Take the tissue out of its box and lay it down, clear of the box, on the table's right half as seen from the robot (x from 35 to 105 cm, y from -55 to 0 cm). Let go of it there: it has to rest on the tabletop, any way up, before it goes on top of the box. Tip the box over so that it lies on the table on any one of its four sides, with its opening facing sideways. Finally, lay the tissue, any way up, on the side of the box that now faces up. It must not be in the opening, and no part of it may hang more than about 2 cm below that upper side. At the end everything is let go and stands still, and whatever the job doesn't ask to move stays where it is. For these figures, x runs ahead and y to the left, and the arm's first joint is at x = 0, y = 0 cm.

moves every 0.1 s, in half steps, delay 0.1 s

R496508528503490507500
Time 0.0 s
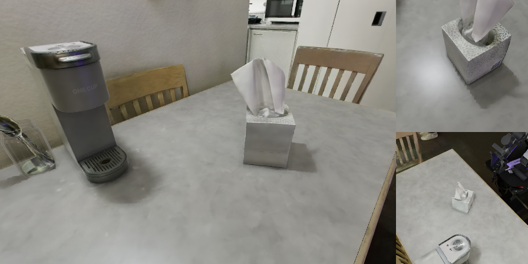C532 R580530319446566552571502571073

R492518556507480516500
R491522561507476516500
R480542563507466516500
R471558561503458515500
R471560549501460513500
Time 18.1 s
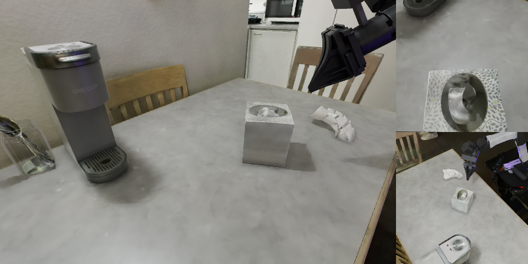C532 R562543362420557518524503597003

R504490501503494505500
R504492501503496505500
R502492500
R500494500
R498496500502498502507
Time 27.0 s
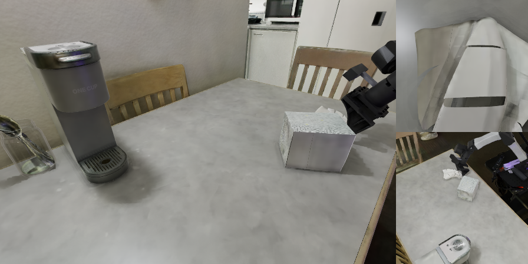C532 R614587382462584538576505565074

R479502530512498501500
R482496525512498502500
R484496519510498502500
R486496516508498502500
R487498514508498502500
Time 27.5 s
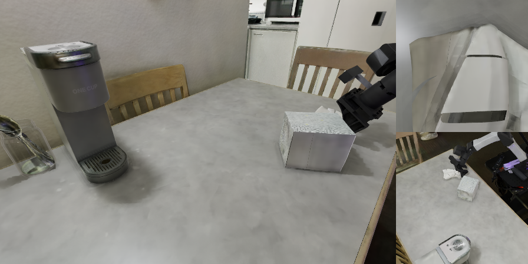C532 R613587384462584540576504565074

R487498514508498502500
R487498514508498502495
R488500510506498501495
R491502506504500501495
R496504501
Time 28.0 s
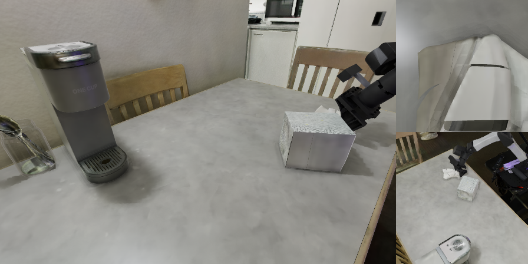C532 R611587386461582542575502566067

R500504498
R503506495
R504506493496500499495
R504506493496500499495
R504506493496500499495
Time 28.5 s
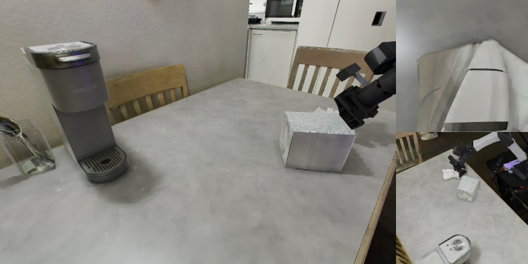C532 R610586387461581543575501566065

R504506493496500499495
R504506493496500499495
R504486493496500499507
R504466493
R504428491
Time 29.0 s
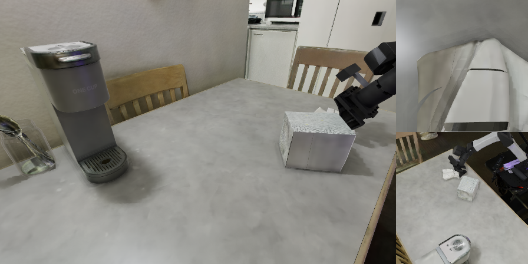C532 R611587386461582542576502566064

R504388493
R503352497
R503328495506500501500
R504352493508500502500
R505346487508500502500
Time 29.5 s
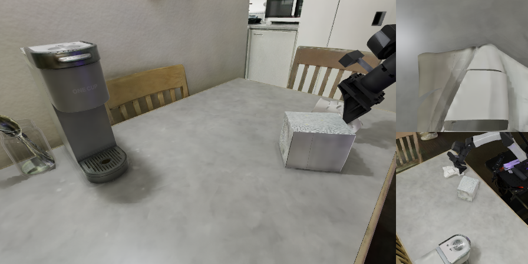C532 R611574386462584540576504565064

R507348479
R506376481
R506410483
R507450477
R507462477
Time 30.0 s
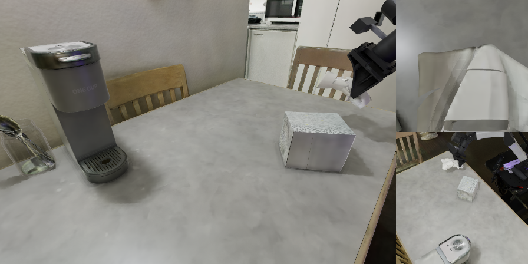C532 R611558386462583541576503565064

R505458485
R504456491506500501500
R503456497508500502500
R502458500510500500500
R502468502508500500500
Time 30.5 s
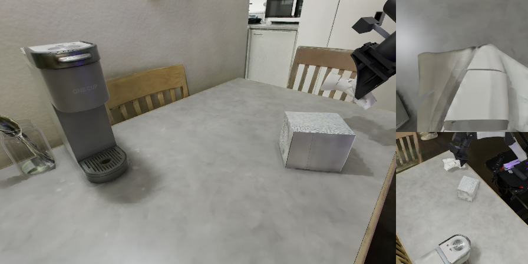C532 R611555384462583540576503565064

R501484504
R501498504
R502506502
R500508502
R500508502
R500508502
R502508502
R500508500
R500508500
R500510500
R500508500
R500508500
R500508500
R500508500
R500508500
R500508500
R476506480498486502500
R453504461498474502500
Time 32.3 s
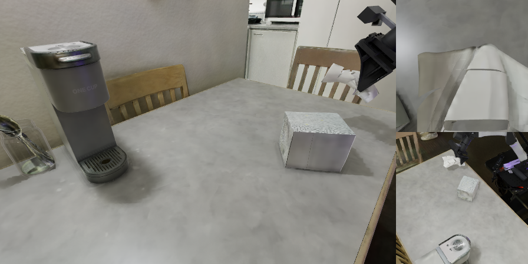C532 R611551384462582543576501566064

R446504456498470500500
R427502438498462502500
R419486430501458504500
R432476436503462507500
R430464436505460507500
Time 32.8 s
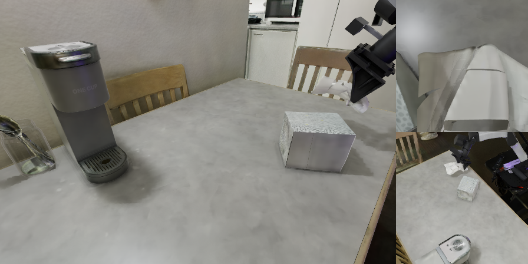C532 R600556376457585531562502579064

R428464436507458508500
R438470438503462507500
R433476429501458506500
R430478426501456506500
R439478432501462506500
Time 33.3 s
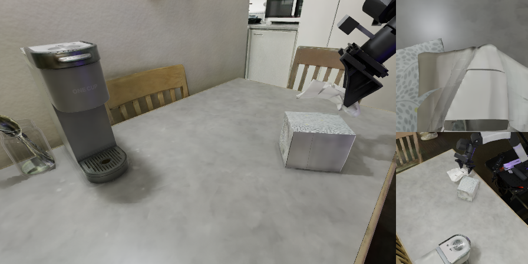C532 R589554368450584522543501590064

R434478427500460508500
R432478424500458508500
R450478438500466508500
R462492449500474508500
R475504462500482508500
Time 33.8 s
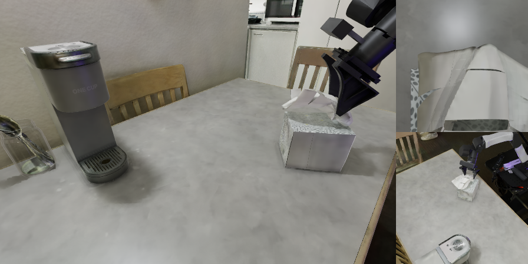C532 R578555360446584512525502597064

R485512472501488506500
R481510484504492509500
R477500493510492510500
R478494497510494512500
R478492495508494510500
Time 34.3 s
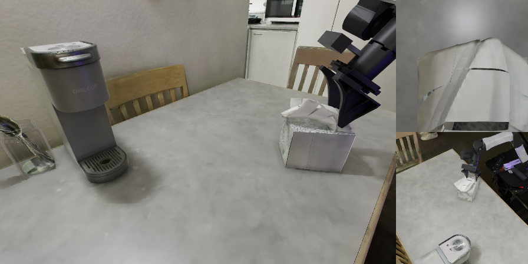C532 R578560356447585507522505597064

R478492495508494510500
R478492495506494509514
R478490495506494509510
R478490495506494509507
R481492494504494509500
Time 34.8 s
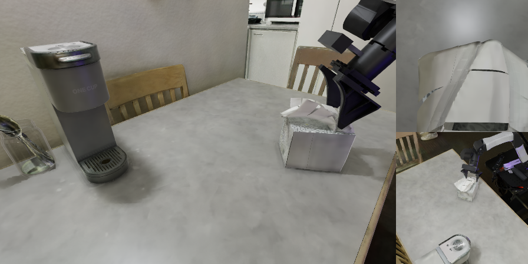C532 R577560356446584509521503598075

R485488493504494509500
R491482496505496507500
R509462498505498505500
R523446497
R544436493
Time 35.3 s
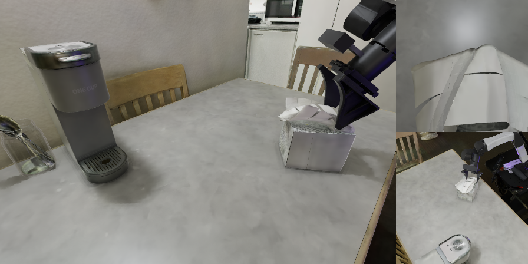C532 R576558355443581509518502598075

R560430486500500502500
R591416487498502508500
R610404480499502512500
R584428481498502510500
R547458481
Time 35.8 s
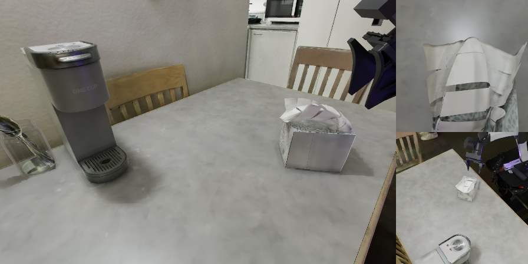C532 R591543354438577513521500598075

R512486484494496501500
R501502486490496498500
R502502490492498498500
R502502492493498496500
R501504496495500497500
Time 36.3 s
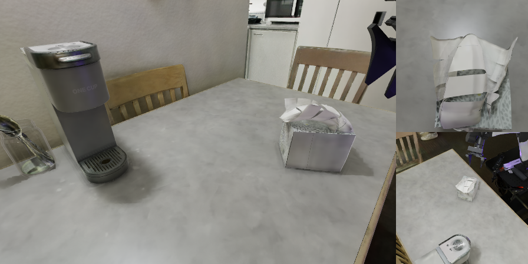C532 R592540353437576512519500598075

R502508498495500497500
R502516500495500497500
R502516500
R502510502
R502504502
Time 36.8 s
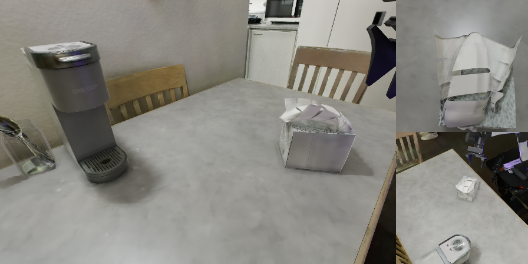C532 R592541352437577509518503598075

hold
hold
hold
hold
hold
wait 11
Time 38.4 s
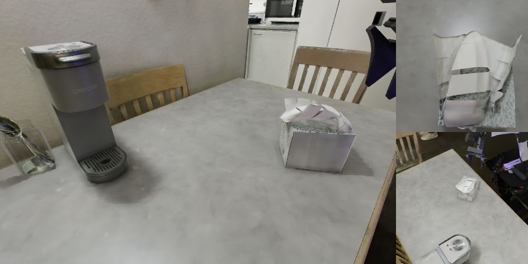C532 R592541352438578510518502598075

done
